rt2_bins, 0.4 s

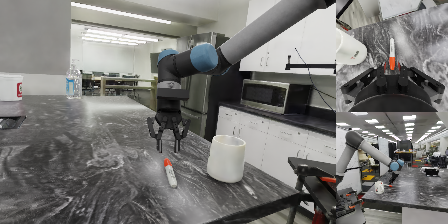R 597 -28 58, -17 39 -90, 91 41 0, 40. Camera 464 529 283, 24 -95 -20, -96 -27 8

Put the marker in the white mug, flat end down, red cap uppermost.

0 125 134 112 128 128 128 135
